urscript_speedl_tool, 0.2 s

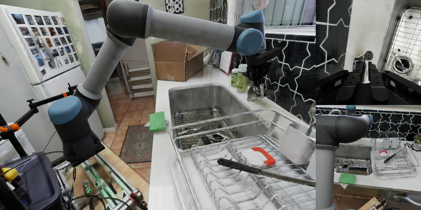R 431 286 694, 27 96 9, -94 28 -19, 8. Camera 435, -6 44 90, 99 14 0

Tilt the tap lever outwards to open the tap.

speedl(in_tool([-0.011, 0.001, -0.063, 0.00, 0.00, 0.00]), a=5)
rq_move(230)
